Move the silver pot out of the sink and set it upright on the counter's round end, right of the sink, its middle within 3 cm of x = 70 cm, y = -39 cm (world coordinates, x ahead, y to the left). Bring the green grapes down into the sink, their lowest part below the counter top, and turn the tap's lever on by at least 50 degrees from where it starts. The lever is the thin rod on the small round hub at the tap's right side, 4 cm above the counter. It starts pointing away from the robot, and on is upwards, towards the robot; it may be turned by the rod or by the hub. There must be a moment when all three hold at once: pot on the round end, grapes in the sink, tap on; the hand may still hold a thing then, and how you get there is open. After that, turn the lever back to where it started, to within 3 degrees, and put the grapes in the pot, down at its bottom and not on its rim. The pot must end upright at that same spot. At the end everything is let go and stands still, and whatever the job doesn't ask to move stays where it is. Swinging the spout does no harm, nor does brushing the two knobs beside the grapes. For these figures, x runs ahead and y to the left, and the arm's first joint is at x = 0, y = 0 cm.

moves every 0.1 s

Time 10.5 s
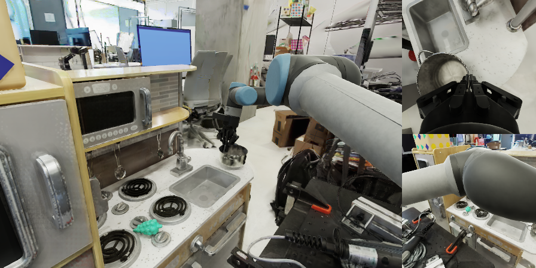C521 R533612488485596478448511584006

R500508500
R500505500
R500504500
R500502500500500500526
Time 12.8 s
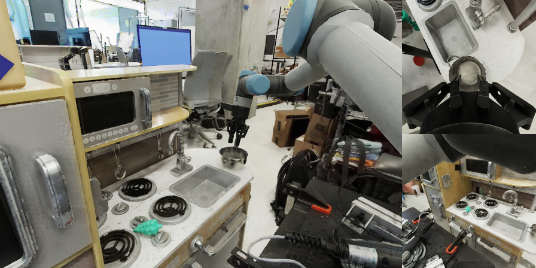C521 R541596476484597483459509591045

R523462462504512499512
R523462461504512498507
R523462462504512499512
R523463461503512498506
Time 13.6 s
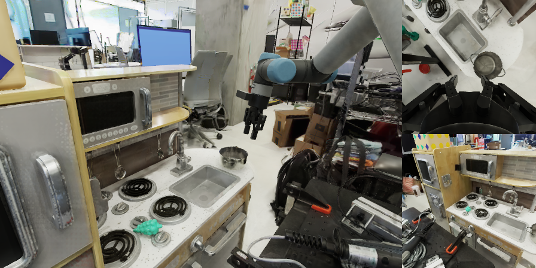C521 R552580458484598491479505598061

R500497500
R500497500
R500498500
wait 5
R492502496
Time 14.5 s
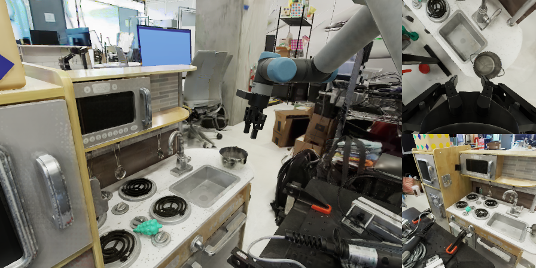C521 R552580458484598491479505598061

R472507486500501500500
R443516469501503499500
R416523450501504498500
R397529430502506497500
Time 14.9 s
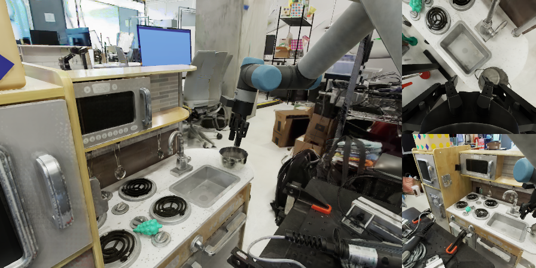C521 R531586445486599493483504598061

R389530412502506498500
R391532396502507498500
R432520429501504499500
R439519424501505499500
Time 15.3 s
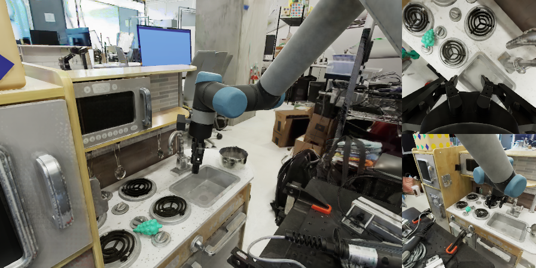C521 R498595415488599496490502599061

R443519415501505500500
R429524385502507501500
R447518399501506501500
R464513420501504501500
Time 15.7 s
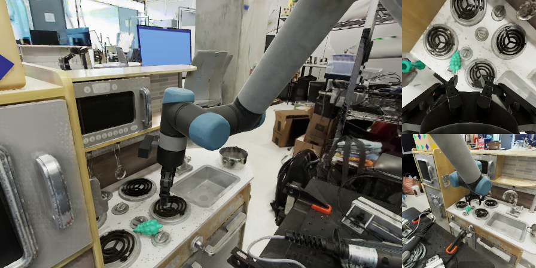C521 R478602381486599499498501600061

R480508448
R491504476
R497501493
hold
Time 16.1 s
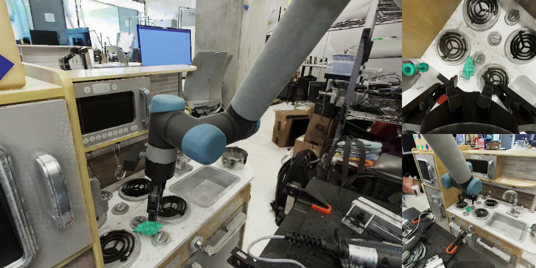C521 R474603371486599499498500600061

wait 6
R498506500500503500500
R496511500500505500500
R495515499500506500500
R495515499500506500500
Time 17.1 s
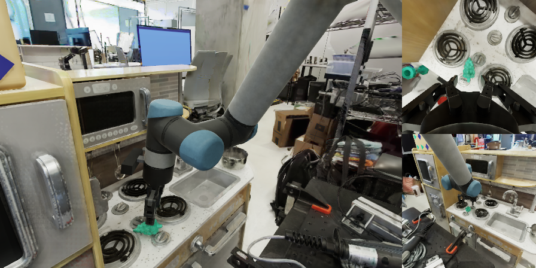C521 R473607371486599500504500600061

R496516499500504500500
R496517500
R497517500
R497517501
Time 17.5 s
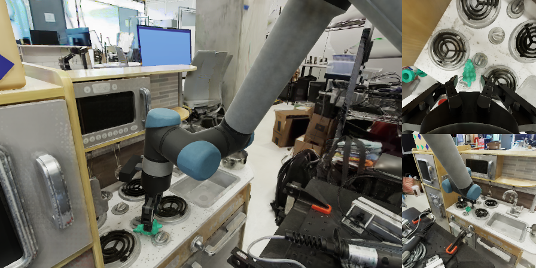C521 R471612371486599501507500600061

R498517501
R497517501
R498513500
R498509500
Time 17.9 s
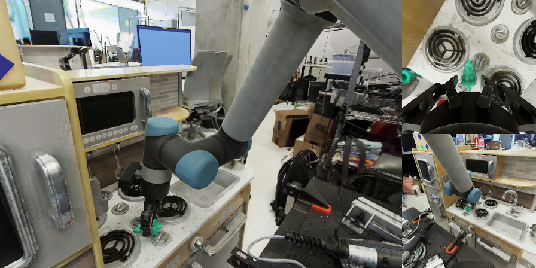C521 R471616371486599501507500600061

R500505500
R500504500
R500503500500501500460
R500503500500501500460
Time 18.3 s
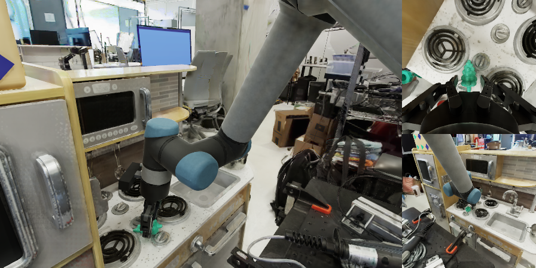C521 R471617371486599501507500600051

R500502500500500500460
R500500500500500500460
R501499499500500500460
R501498500500500500460
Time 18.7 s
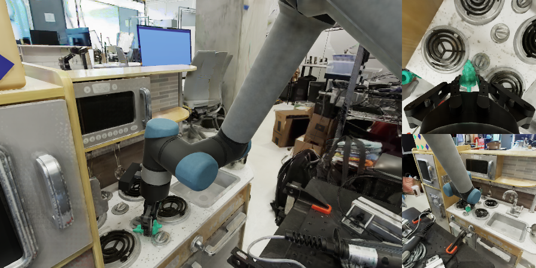C521 R471617371486599501507500600040

R501494500500500500460
R502490500
R503475503500502500490
R505463506500503500490
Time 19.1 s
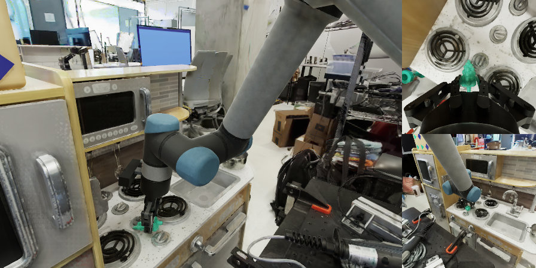C521 R471612371486599501508500600040

R512459516500509500490
R519465523500514500490
R525470530500518500490
R526471530500517500490
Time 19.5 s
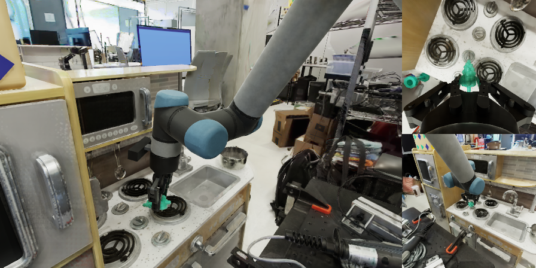C521 R477600379487599503524500597040

R526470531500517500490
R526470530500518500490
R517480520500512500490
R509491509500506500490
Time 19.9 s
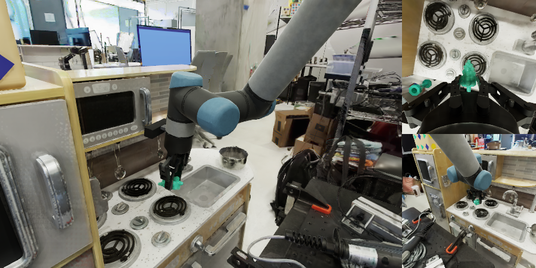C521 R484592388487599506541500591040

R502499500
hold
hold
R501498501
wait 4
R505509515500501500490
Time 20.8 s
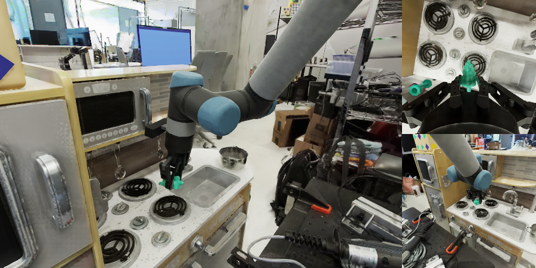C521 R485592388488599506541500591040

R519533551500505500490
R541565593500510500490
R562588615500514500490
R546563576500509500490
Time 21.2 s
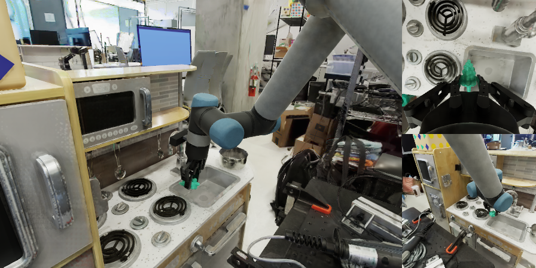C521 R500613418488599507552500585040

R546557560500508500490
R535541539500505500490
R529535534500505501490
R508511508
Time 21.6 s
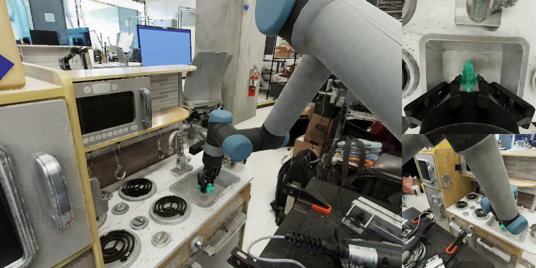C521 R511626432489599508558500582040

R499502500
R500503499
R500503499
R500502499
R500502499
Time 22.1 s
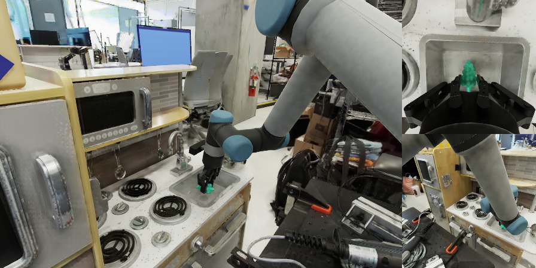C521 R511626432488599508558500582040

hold
hold
R500505500
R500509500
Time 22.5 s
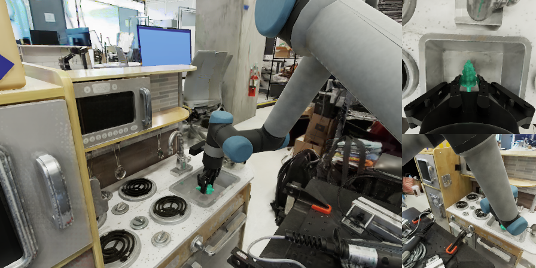C521 R511627432488599508558500582040

R500513500
R500513501
R500510501
R499506501
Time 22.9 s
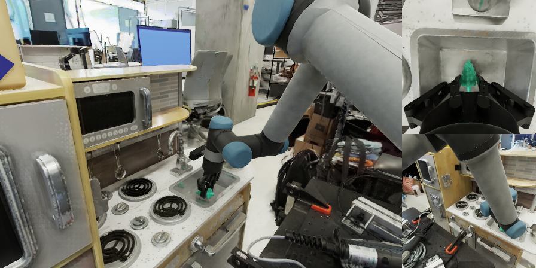C521 R511632432488599508558500582040

R499503501
R499502501
R499501501500500500518
R499500501500500500518
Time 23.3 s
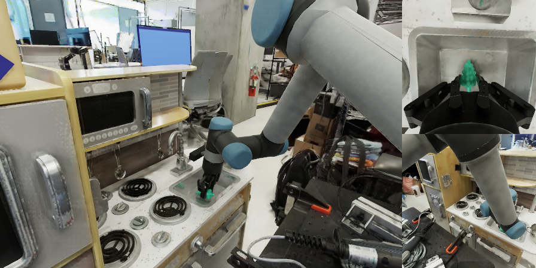C521 R511632432488599508558500582043

R499500501500500500518
R500500500500500500512
R500500500
hold
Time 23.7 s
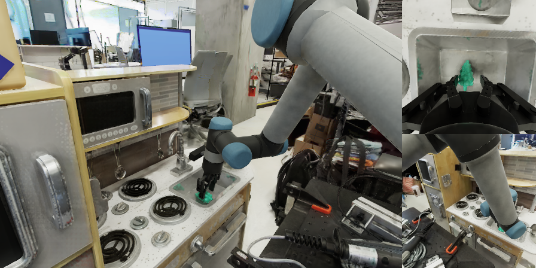C521 R511632432488599508558500582058

hold
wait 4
R500494500
R501488499
R495479510498500506500
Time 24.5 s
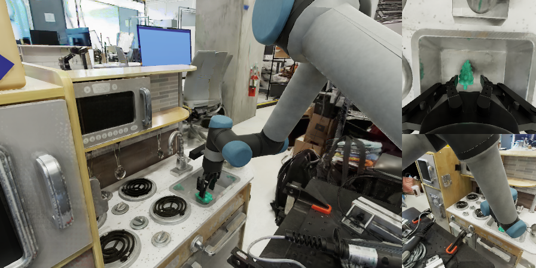C521 R511630432488599507558501582058

R490474522496500511500
R485471534494500517500
R485471535494500518500
R485471537494500520494
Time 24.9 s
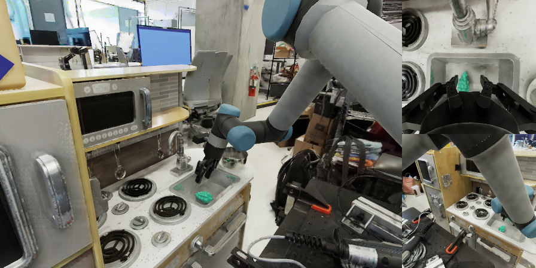C521 R506621442469595500556518581058

R485472536493501519494
R485473536493501519493
R485474535493501519500
R486474535494500519500
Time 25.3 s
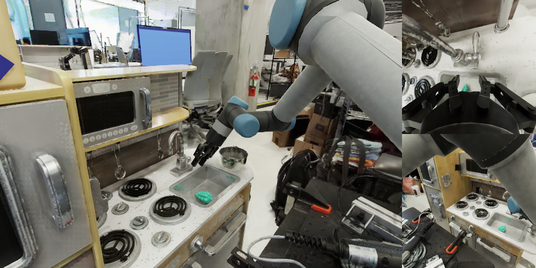C521 R500611455447584493550538578050

R486474535493500519500
R486474535493500519500
R486475535493501519500
R486475536493501519494
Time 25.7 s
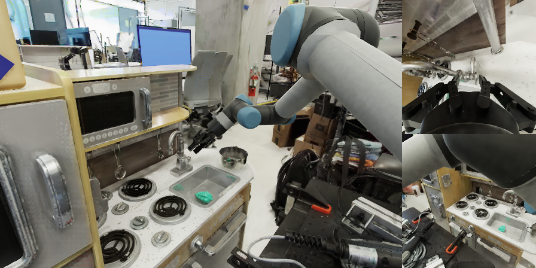C521 R495602467428568486539556574050

R486475535493501519494
R491484523496500513495
R497493510499500506500
hold
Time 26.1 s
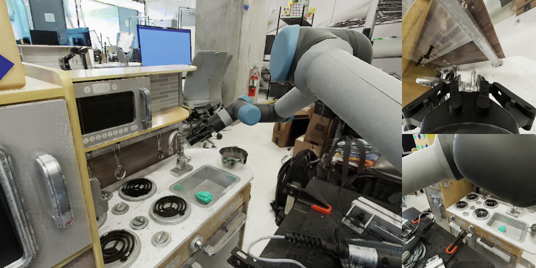C521 R491596475419557484530564571044

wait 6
R497505499
R493509498
R490512498
R489512498
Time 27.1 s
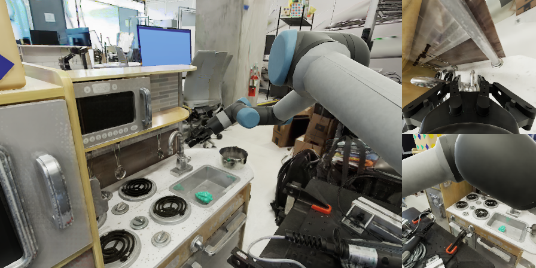C521 R490599474419557484531564571044

R489512498
R488512497
R487512497
R487512497
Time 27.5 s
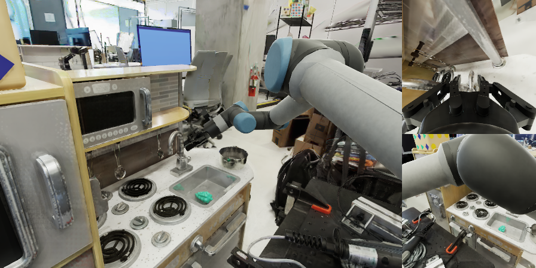C521 R487603474419557484531564571044

R487512497
R488512497
R488512497
R488512497
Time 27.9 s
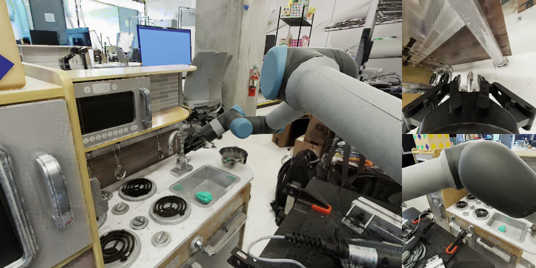C521 R483608473419557484531564571044

R487512497
R487512497
R489509498
R492506498501499500500
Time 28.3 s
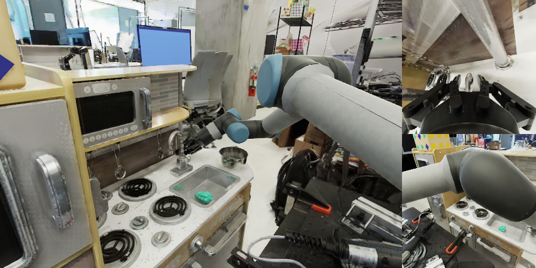C521 R480611472419557484531563571044

R496500498504497501490
R499497497507494501490
R502492496513491502482
R505488496517488503491
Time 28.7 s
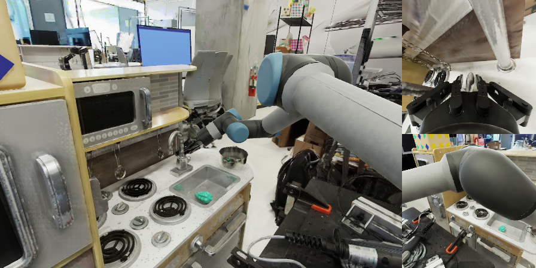C521 R480611471420557484524556579029

R507485495519487504492
R507485495518487504500
R507485495518487504500
R508485495518487504500
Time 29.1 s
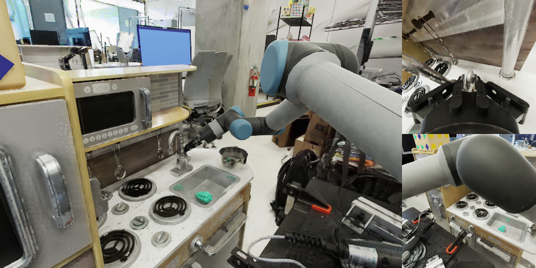C521 R483607469420557483507537593025

R509486495518487504500
R509486495517488504500
R507487496514491503500
R506488496510494502500
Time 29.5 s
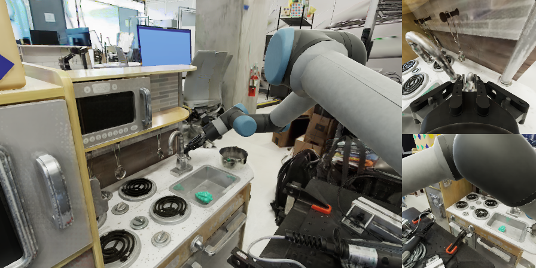C521 R486604467420557483493519598025

R503492498505497501500
R501494500
R499496502
R499496501
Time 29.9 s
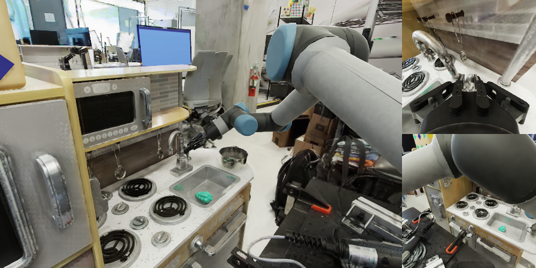C521 R487603466420557483491516598025

R499496501
R500497501
hold
hold
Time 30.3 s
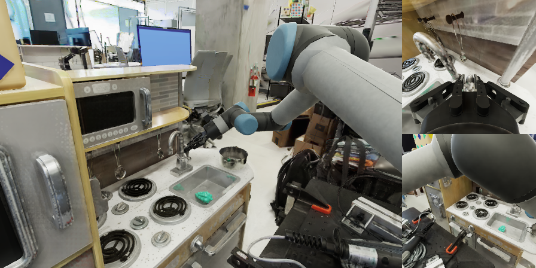C521 R487602467420557484491516598025

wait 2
R497501502497502500500
R494503504494504499500
R491507506488508498500
R490511505484511496500
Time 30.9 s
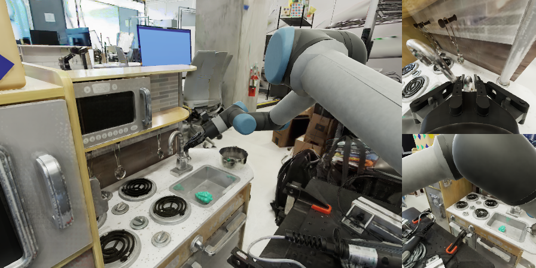C521 R485602469419557484498524597025

R489515504481513496500
R489516504481513496500
R490516504482512496500
R490516503482512496500
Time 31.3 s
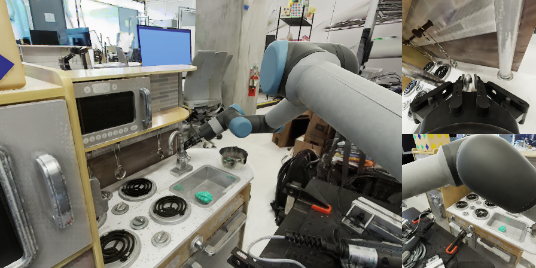C521 R482606471419557484514545588025

R492517501483512496500
R492518501483511497500
R494515500486509497500
R495514499488507498500
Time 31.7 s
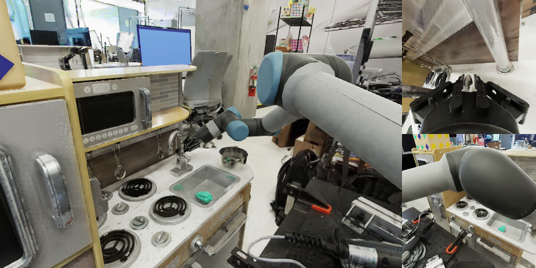C521 R480609473419557484527560576025

R497512498491506498500
R497512498492505498500
R498511498492505498500
R498511497492505498500
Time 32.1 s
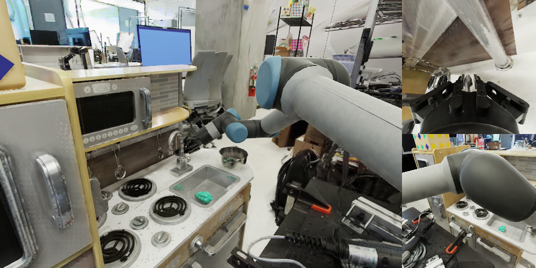C521 R479611473419557484533566568025

R498511497494504499500
R499511497497502499500
R499511497
R499511497
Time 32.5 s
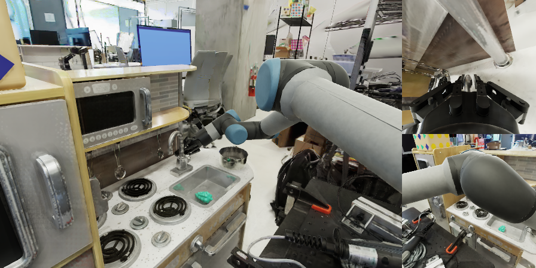C521 R479612473419557484535568565025

R499511497
R500510497
R501509497
R501509497
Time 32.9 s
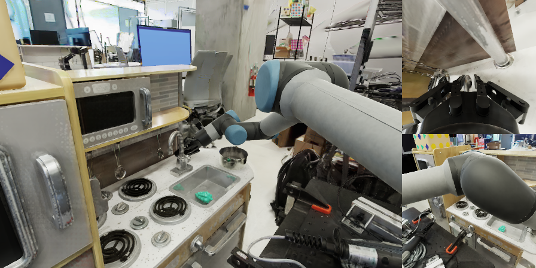C521 R478613473419557484535568565025

R503504497500499500517
R505499497501498500517
R512492499503497500516
R518486501505496501500
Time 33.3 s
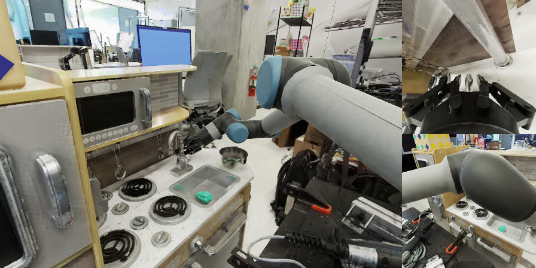C521 R481611473419557484533566567042

R527481497505497498505
R531478492505497496500
R536474486504499492510
R538473484504499491507
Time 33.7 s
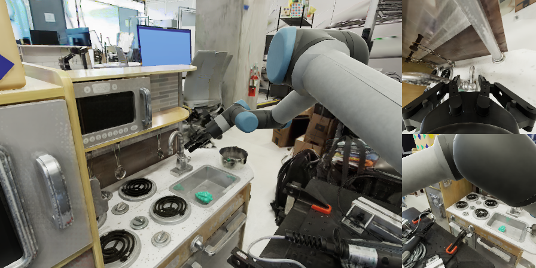C521 R492602470423562485534560572051

R540472481503500490513
R539472482503500490507
R526483488502500494507
R512493495501500497500
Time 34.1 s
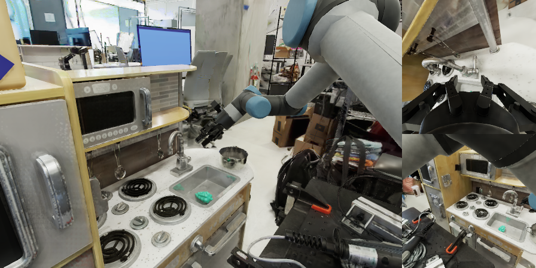C521 R503593465430570487540554574060

R501502499
R501502499
R500502499
R500502499
R500502499
R500502499
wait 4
R500505496500500498500
R499514488501499494500
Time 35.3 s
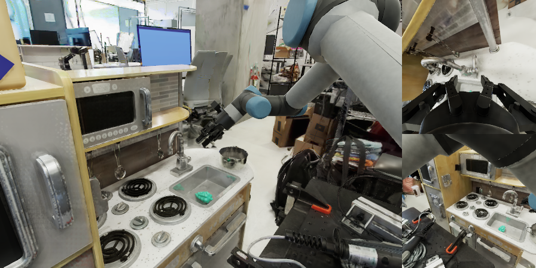C521 R503595464431571487541553574060

R499527476503498488500
R500536465505497482500
R503540458506497478500
R507540455508498475500
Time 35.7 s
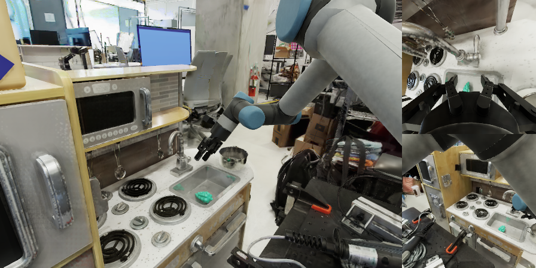C521 R504609451449586490549538578060

R512536455509499475500
R516529457511500475500
R518521461511500477500
R517513467511500480500
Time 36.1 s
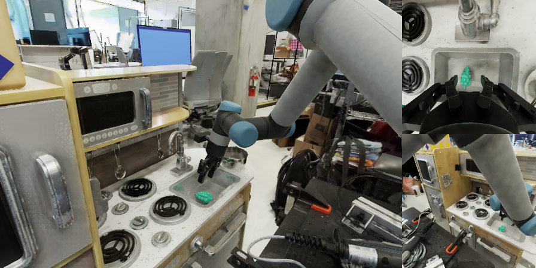C521 R510620436478597501556512582060

R514506476509500485500
R509501486506501491500
R503498494503501496500
R500497499
